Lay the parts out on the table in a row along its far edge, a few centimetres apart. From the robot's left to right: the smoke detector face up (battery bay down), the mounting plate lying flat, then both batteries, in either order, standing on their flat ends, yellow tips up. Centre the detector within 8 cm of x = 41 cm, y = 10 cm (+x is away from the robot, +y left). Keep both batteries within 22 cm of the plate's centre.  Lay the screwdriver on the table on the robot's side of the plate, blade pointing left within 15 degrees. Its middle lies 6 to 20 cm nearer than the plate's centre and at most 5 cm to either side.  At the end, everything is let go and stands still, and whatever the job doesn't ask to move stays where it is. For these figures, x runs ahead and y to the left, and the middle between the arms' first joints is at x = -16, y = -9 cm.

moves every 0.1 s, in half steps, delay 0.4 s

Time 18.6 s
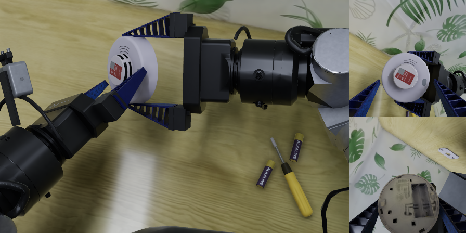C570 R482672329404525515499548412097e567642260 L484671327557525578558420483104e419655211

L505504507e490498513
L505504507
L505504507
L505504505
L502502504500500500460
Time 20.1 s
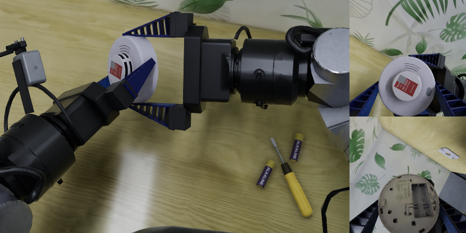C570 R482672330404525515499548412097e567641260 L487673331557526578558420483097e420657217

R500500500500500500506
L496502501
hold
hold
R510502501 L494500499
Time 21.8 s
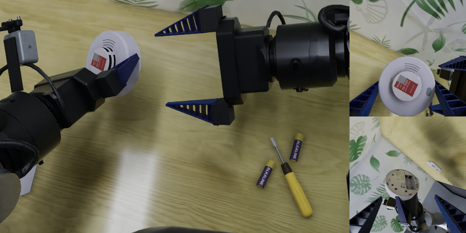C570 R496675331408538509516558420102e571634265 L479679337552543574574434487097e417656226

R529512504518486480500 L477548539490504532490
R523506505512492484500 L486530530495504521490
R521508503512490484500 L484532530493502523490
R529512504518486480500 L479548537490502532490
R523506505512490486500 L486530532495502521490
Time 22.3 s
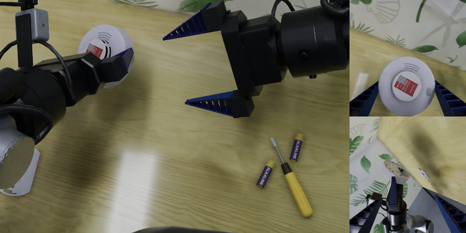C570 R501678332414550505534564431102e572630268 L474689345541559570587451490097e418655238

R521506503512488486500 L486534528493502523490
R527510505516486480500 L477546537490504532490
R523506505512492484500 L488530530493504521490
R523506505514490484500 L486534528493502523490
R529512504518484480500 L481548537490502532490
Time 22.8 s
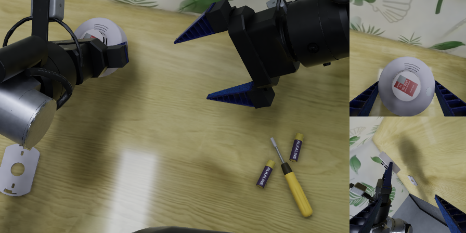C570 R507680333421562504550566444102e574626270 L469699353528571565595471491097e422652251

R521506503512490486500 L487532526493502521490
R521506503512490484500 L492534515495502511490
R531512506517484478500 L490550513495502511490
R533510508521482475460 L495548509497500508490
R533510508523482475460 L498538502
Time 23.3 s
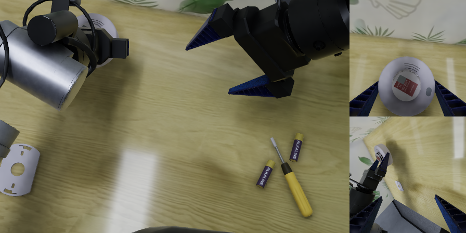C570 R513682334432573505565564459102e576623271 L465709361511580559599493490097e428648263

R533512506523482475460 L500524500
R533512504521482475475 L498512500
R533512504519482477488 L500502502500502500514
R533512504519484477500 L500502500500502500508
R525510503516488482500 L500502500500500500506
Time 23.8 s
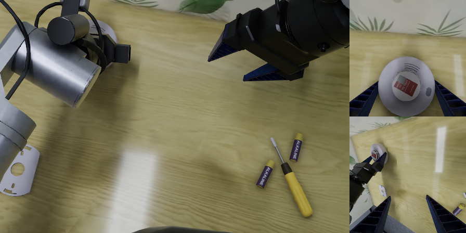C570 R521685336447584510582554480063e579620271 L463719363506582557599499490097e433647266

R516508500511492489500
R510504499503496496500
R506504499
R502502500 L500490498
L499476494
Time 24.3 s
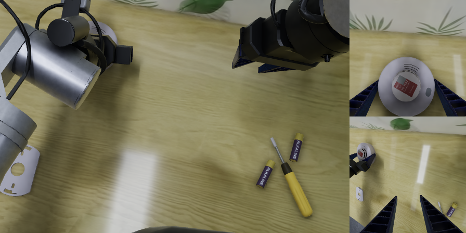C570 R528687337462591518592539500045e584619270 L463720363507582557599499489103e433647267

L497454490
L496446488
L499458496
L499468494
L495468493
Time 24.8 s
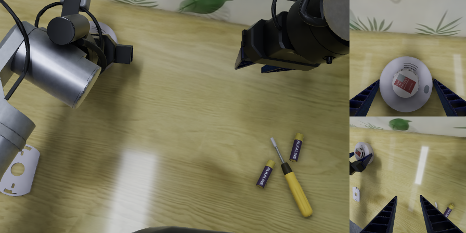C570 R529688337463591519593537501045e584619269 L463716362507582556599499489103e432647266

L495468495
L498476496
L498482496
L498486498
L496488499
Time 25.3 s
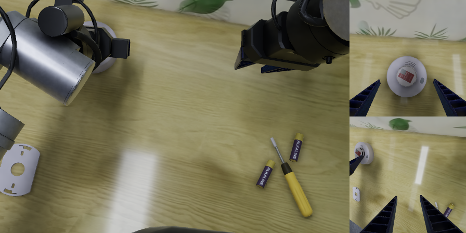C570 R529688337463591519593537501045e584619269 L463707360507582556599499489103e429647265

L498488498
L498488498
L498488498
L496488499
L496492499
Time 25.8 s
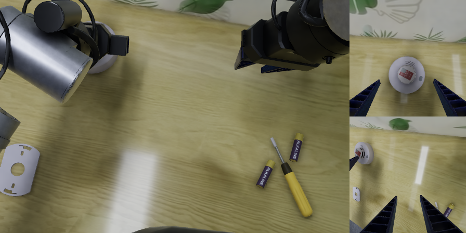C570 R529688337463591519593538501045e584619269 L463703359507582557599499489103e427647265

L496496499
hold
hold
hold
R512510496495504495500e496504501
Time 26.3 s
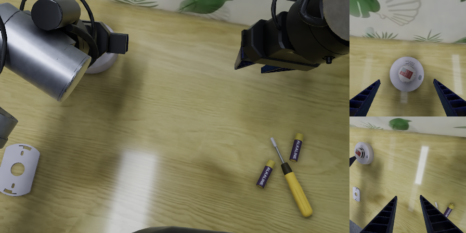C570 R529688337463591519593538501045e584619269 L463700359507582557599499489103e427646265

R540538483484512484500e482514502
R572566462470522474500e470526502
R590580432459530467500e462534499
R589578410453532466500e459534497
R568560406456528471500e463528497
R542536432471518482500e477520497
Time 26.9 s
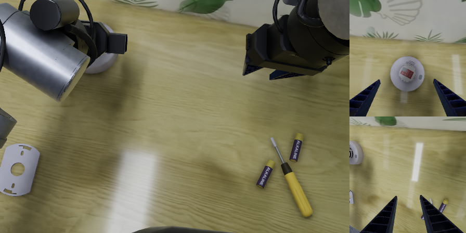C570 R535693334472595513595529493045e581621270 L463700359507582557599499489103e426646265

R516514472489506493500e494510497
R503504494
hold
hold
hold
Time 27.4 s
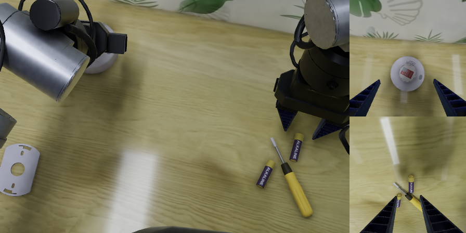C570 R552707316496599485595499468045e573627270 L463700359507582557599499489103e426646265

R504520498500500500484
R507540495500500500485
R507554491498500500492
R505556493
R503540496
R502522500
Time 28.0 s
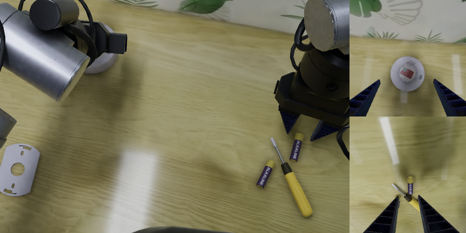C570 R552710316496599485595499467035e572628270 L463700359507582557599499489103e426646265

R500508502502500498469
R500502500502500498469
R500500500500498500484
R504500499500500500487
R502500500500500500487
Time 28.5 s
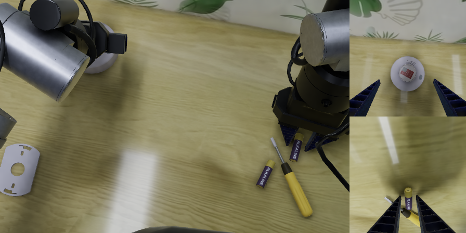C570 R553720314496599484595499467023e568629270 L463700359507582557599499489103e426646265

R500500500500500500487
R500478500
R500456500
R501444504
R498446502
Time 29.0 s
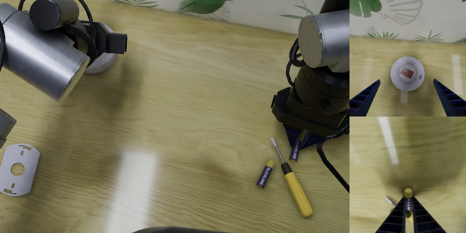C570 R553720314496599484595499468013e568630269 L463700359507582557599499489103e426646265

R498468502
R498490502e510490503
Re508490503
R502498504
hold
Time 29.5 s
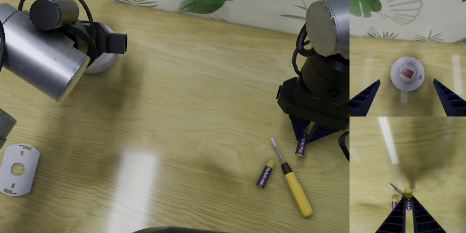C570 R553709314496599484595498468013e573628269 L463700359507582557599499489103e426646265

hold
hold
hold
R495498507506498499490 L497500494500500500482
R489496511512498498490 L494500487500500500482
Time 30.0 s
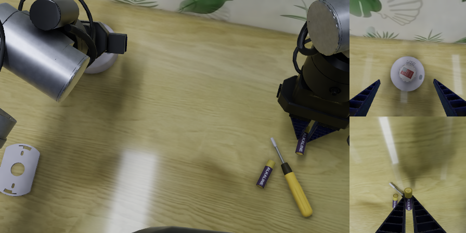C570 R553709315496599484595498468013e575627269 L463700359507582557599499489103e426646265

R479492521524494499490 L486500474498500500490
R469488528534490498490 L481498464
R464486531538488497490 L473498451498502500500
R462488531538488497490e529510476 L470500443496502501500
R462490531536488497490e523510479 L468502440496502501500
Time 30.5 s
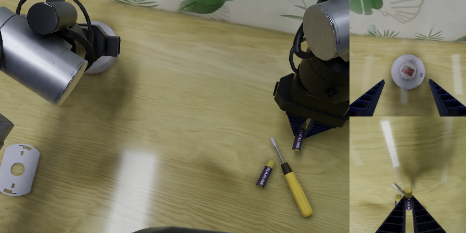C570 R551708317497600491595500468013e576628268 L462700357507582556599499489086e425647263

R463494529536488497490 L470502439496502501500
R463498529536488499490 L468506440
R463500529536488497490 L470506441498502500500
R463500527536490497490 L470510439496502501500
R459500526536490497490 L468508440496502501500
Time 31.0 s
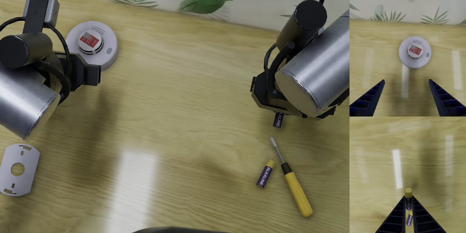C570 R543704326500597525597506478013e583632261 L454700343507584554599499488086e416649253

R459500526536488497490 L468510438496502501500
R459500526536488499490 L468510440496502501500
R461502525534490498490 L470510441
R461504523534490498490 L468510442498504500500
R463506525534490498490 L470516439496504501500
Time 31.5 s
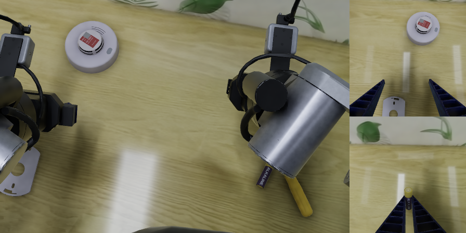C570 R534703336499582557599509489013e584638255 L446703327507586551599499487086e407649240

R467512524534490498490 L468518442e486490439
R465514527536490497490 L475516449496502501500e491490447
R467520524534490496490 L478514456
R467522522532492496490 L486508474
R469522524532492496490 L489506479
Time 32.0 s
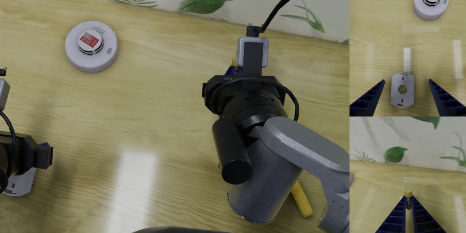C570 R524702345494558581600508502013e579645249 L438706312508587548599499485086e400645225

R478536519524494497490 L495502493
R490546513516496496490
R499546504507498495490
R502542500
R502526500
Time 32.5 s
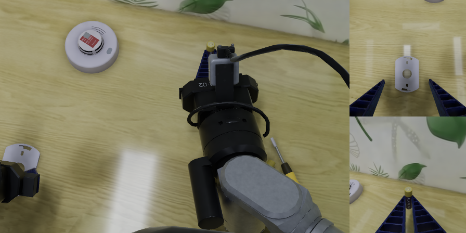C570 R515704353487528595599504512013e567652244 L434709303508588546599499485086e398643216

R500512500e496492515
R498504500500500500523e502494512
R498500502500498498523
R502500500500500500518
hold
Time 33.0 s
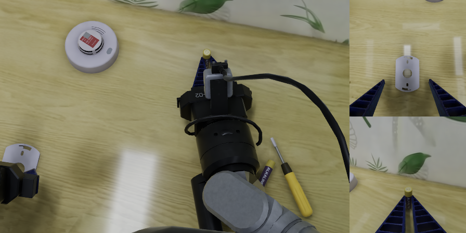C570 R514713354487523596599502513013e558653246 L434709303508588546599499484086e398643215

hold
hold
hold
R501486492
R502470484
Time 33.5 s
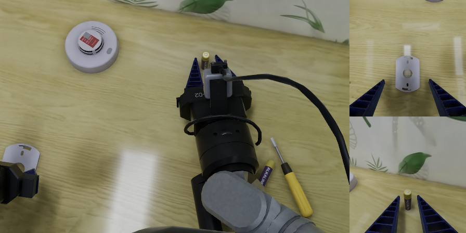C570 R514713354487523596599501513035e559652247 L433709303508588546599499484086e398643215

R503458479500500502509
R499458480500500502509
R500462484500500502505
R500470486e528494500
R503478490e525492503
R497480492
R497482494
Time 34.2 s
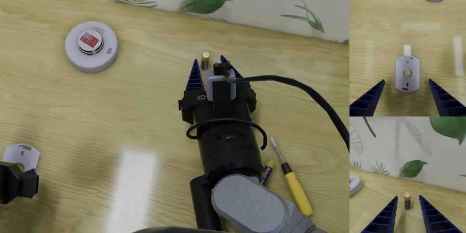C570 R515705350487524596599501514043e566653243 L433709303508588546599499484086e398643215

R501488494
R501490494
R501490494
R501490494
R501492496
